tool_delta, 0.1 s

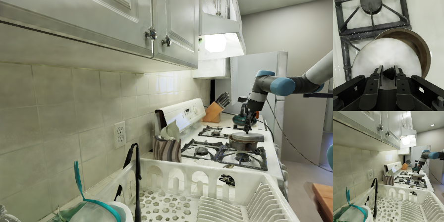R 430 233 850, -19 97 15, 61 0 79, 20. Camera 380, 0 15 99, 100 2 0

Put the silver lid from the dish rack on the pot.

R503503502499501500481
